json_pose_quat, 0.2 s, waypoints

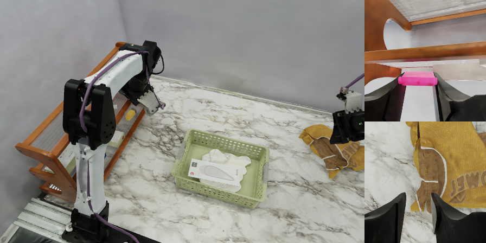R 518 -339 122, 45 30 -84, 54 -84 -1, 35. L 455 420 181, 19 45 -87, -94 33 -4, 35. Camera -109 10 753, 63 21 -75, 32 -95 0
{"right": {"position": [0.518, -0.339, 0.122], "rotation": [0.083, -0.921, -0.270, -0.270], "gripper": 0.035}, "left": {"position": [0.455, 0.420, 0.181], "rotation": [0.217, -0.563, 0.787, 0.131], "gripper": 0.035}}

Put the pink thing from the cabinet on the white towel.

{"right": {"rotation": [0.082, -0.920, -0.270, -0.270], "gripper": 0.036}, "left": {"position": [0.442, 0.371, 0.190], "rotation": [0.195, -0.584, 0.779, 0.119], "gripper": 0.031}}
